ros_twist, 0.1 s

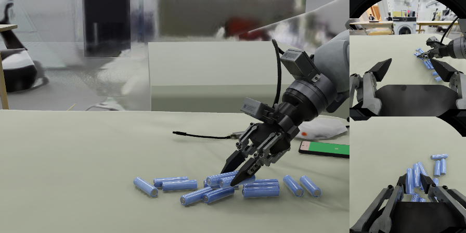R 583 105 49, 68 40 -62, 50 -87 -1, 35. L 415 207 170, 95 -15 -27, -15 -99 2, 98. Camera 627 888 364, 6 -97 -25, -100 -7 0

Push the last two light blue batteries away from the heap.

right_twist: {linear: {x: -0.032, y: 0.063, z: -0.079}, angular: {x: -0.02, y: 0.00, z: 0.09}}
right_gripper: {position: 0.028}
left_twist: {linear: {x: 0.000, y: 0.000, z: 0.000}, angular: {x: 0.00, y: 0.00, z: 0.00}}
left_gripper: {position: 0.098}
